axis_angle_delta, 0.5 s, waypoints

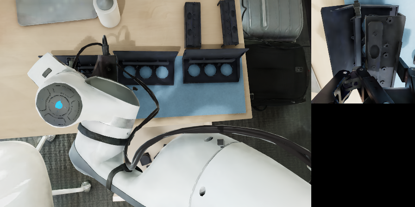R 683 358 65, 29 10 -95, -94 21 -27, 49. Camera 525 199 793, 6 -6 -100, -24 -97 4

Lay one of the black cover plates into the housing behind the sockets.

position: 1.4 0.5 -2.2; rotation: 0.61 -0.63 -0.48 1.0; gripper: 0.9
